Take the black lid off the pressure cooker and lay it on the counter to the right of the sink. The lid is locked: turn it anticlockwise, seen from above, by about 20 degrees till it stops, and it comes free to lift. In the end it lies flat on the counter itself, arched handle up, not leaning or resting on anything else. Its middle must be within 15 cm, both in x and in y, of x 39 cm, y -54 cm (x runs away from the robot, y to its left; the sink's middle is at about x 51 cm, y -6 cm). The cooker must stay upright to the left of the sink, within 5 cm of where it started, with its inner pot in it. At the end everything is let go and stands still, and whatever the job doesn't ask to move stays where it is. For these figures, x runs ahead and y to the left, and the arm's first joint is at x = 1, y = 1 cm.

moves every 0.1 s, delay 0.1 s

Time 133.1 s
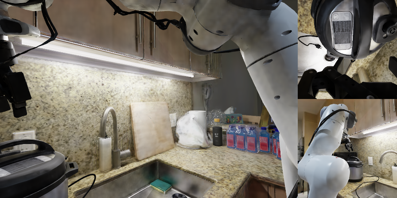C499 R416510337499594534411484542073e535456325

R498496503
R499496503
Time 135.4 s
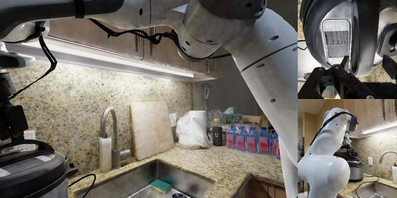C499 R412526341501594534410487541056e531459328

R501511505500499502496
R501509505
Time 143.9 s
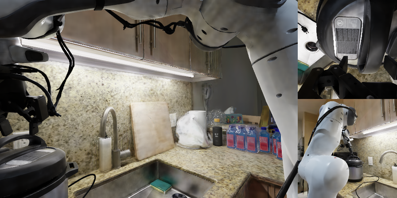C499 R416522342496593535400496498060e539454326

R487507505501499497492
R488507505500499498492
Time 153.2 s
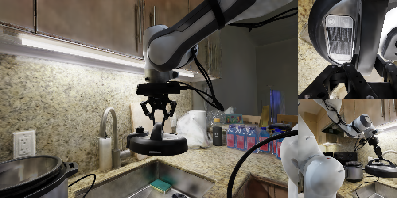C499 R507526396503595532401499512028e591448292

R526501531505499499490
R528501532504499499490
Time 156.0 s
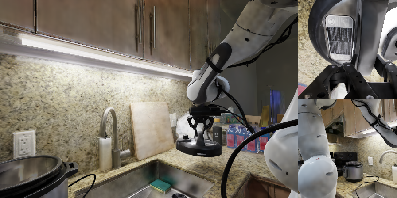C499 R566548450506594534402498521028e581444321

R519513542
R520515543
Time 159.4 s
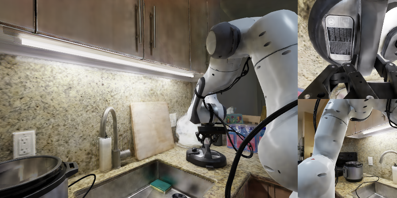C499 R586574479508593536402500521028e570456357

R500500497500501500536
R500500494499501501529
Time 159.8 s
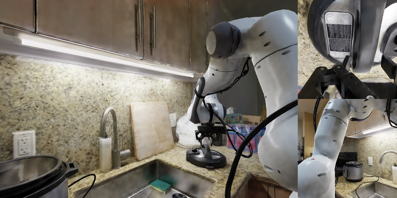C499 R586573480508593537402500521056e570455357

R496454473498500500525
R495442464497500500517
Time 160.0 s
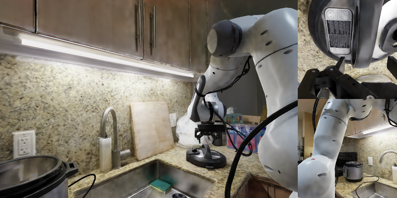C499 R586569480508592538402499521070e571454355

R494456464496500501513
R496475467496501501508
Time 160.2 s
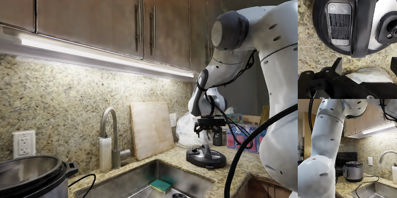C499 R585560479508592539402499521081e572451349

R498495473496501500500
R499508479495501499500
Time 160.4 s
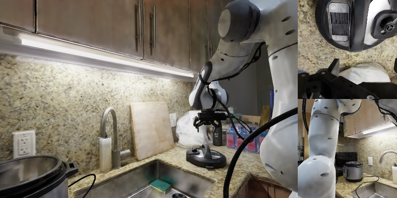C499 R584554476506592539402498520085e574449344

R499513483495501499500
R499512485495501499500
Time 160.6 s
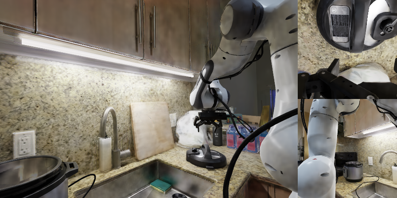C499 R584554474506592539402498521085e574448343

R500508489497501499500
R500503493
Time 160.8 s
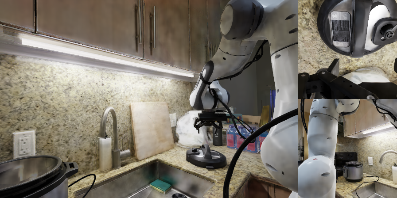C499 R584556472507593537402499521085e574448343

R501500496
R500498498
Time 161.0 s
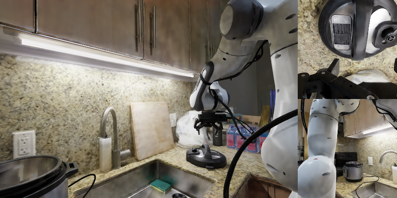C499 R584557471507593536402500521085e574448343

R500497499
R500497499
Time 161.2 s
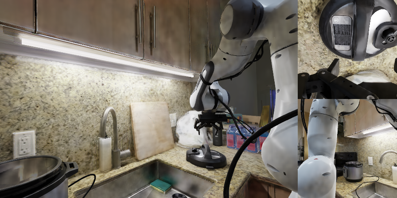C499 R584557471508593535402500522085e574448342

hold
hold
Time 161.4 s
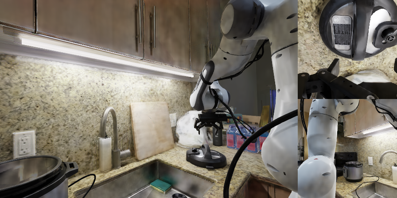C499 R584556471507593536402499522085e574448342

hold
hold
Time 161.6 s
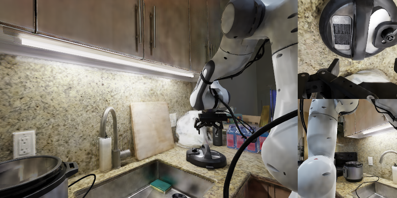C499 R584556471507593536402499522085e574448342

hold
hold
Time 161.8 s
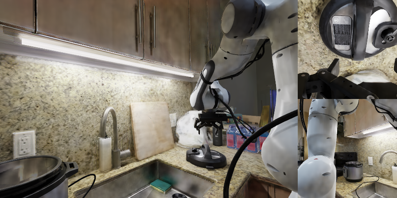C499 R584556471507593536402499522085e574448342

hold
hold
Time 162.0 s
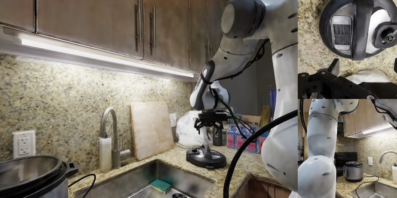C499 R584556471507593536402499522085e574448342

hold
hold
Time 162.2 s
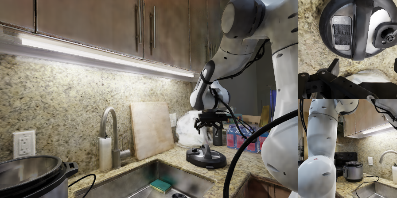C499 R584556471507593536402499522085e574448342

hold
hold
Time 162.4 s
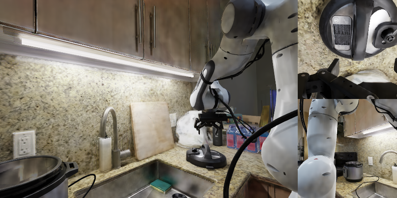C499 R584556471507593536402499522085e574448342

hold
hold
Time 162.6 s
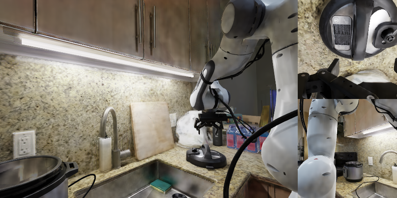C499 R584556471507593536402499522085e574448342

hold
hold
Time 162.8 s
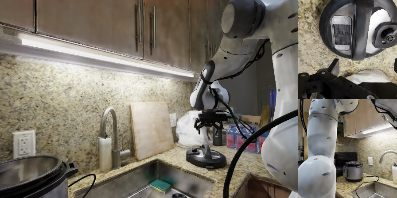C499 R584556471507593536402499522085e574448342

done
